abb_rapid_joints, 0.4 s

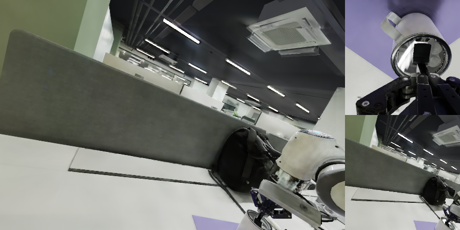R joints 5 29 -13 -134 -31 170 81, 533 -84 116, 14 -22 -97, 84 54 0, 0. Camera 300 511 400, 89 -44 -14, -36 -85 38
MoveAbsJ [4.9,29.0,-13.0,-133.8,-30.9,170.2,80.9], vmax, fine, tool0;
g_MoveTo 0.0;

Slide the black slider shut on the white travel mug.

MoveAbsJ [6.9,28.6,-13.9,-135.1,-31.5,170.8,82.8], vmax, fine, tool0;
g_MoveTo 0.1;
